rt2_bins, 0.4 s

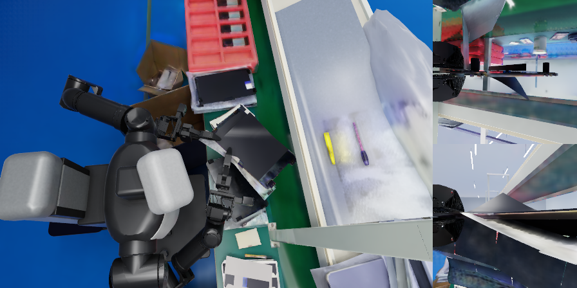R 311 175 291, 29 96 -2, -1 -1 -100, 9. L 269 228 291, 96 -29 -2, 2 1 100, 8. Camera 226 -150 1214, 3 36 -93, 100 -9 0

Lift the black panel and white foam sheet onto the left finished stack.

0 134 189 137 128 128 147 255 130 185 137 128 128 148 255
